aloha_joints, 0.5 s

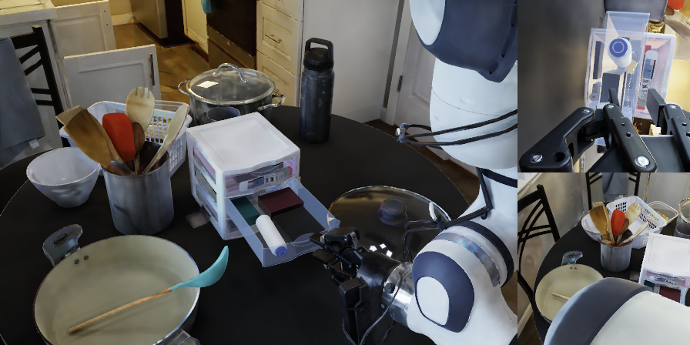R joints -7 23 -15 -156 143 99 -87, 504 -58 102, 94 26 -20, 18 11 98, 34. Camera -49 302 702, 76 -33 -56, -40 -91 0
[-0.130, 0.400, -0.253, -2.727, 2.493, 1.735, -1.518, 0.39]

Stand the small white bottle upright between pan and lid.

[0.024, -0.002, -0.241, -2.660, 2.243, 2.522, -1.565, 0.39]
